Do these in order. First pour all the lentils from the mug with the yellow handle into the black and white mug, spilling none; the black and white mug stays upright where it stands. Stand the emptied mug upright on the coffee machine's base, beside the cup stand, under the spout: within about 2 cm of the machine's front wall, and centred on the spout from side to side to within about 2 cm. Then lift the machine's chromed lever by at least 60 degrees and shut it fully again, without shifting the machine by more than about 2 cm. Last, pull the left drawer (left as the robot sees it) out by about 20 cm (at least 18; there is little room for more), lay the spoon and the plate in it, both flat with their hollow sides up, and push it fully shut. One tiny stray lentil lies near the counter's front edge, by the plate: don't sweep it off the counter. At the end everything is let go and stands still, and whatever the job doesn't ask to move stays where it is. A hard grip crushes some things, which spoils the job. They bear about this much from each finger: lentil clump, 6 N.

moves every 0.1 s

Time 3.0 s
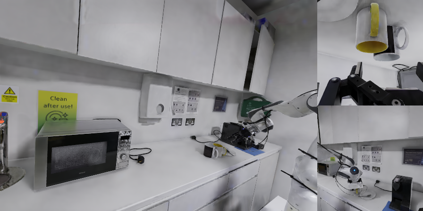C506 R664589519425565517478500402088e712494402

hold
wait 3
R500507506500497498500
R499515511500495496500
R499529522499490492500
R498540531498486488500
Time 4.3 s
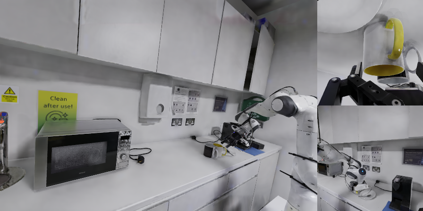C506 R657605528432573503495500400088e688497423

R499505503
hold
R502498499
R502499499
R502499498
R502499498
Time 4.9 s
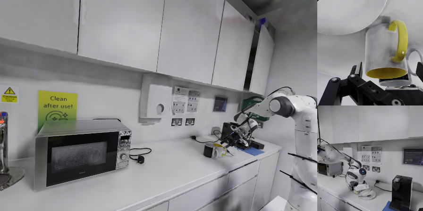C506 R657606529433574504495500400088e686497425

R501499498
R500499498
R499499498
R498499498
R498499498
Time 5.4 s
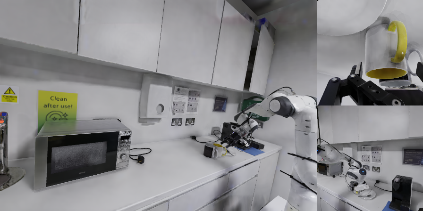C506 R658606529432574503495500400088e686497425

R499499498
hold
hold
hold
hold
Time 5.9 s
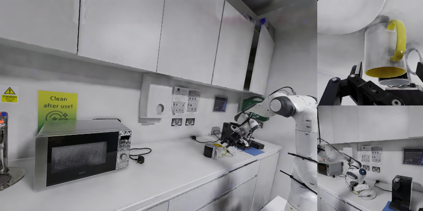C506 R657606529432573503495500400088e687497424

hold
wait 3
R494505504
R488510506
R483514509
R480519511
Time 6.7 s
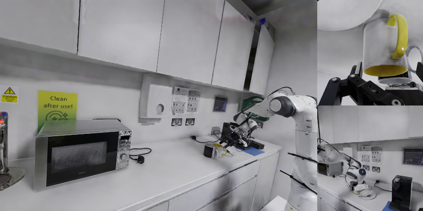C506 R653606528431572503495499400088e686497425

R481521511
R483521511
R489516511
R491513511
R492511511
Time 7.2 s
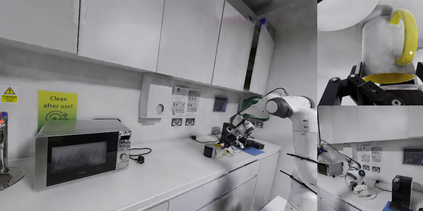C506 R648611529431572503494498400088e682499427

R491511510
R492511510
R493511507
R493510505
R493510503
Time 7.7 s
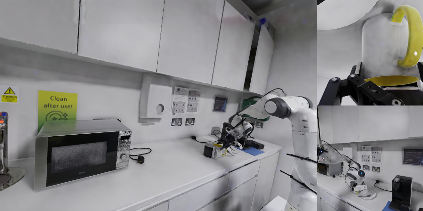C506 R645612529431572503494499400088e681499428

R494509503
R495509503
R497509503
R498508503
R498508503
R498508503
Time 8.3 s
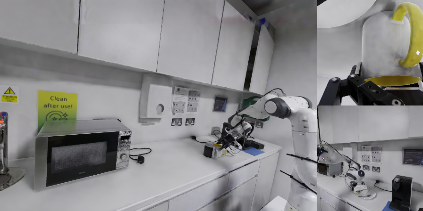C506 R644613529431573503494499400088e680500428

R499508503
R500506502
R501503502
R501499503
R501497503
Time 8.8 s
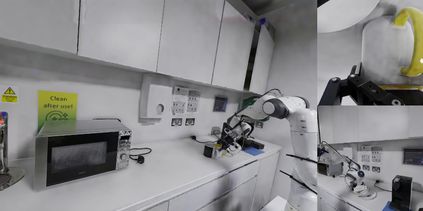C506 R644615529432574503494500400088e679500428

R501497503
R500497502
hold
hold
hold
hold
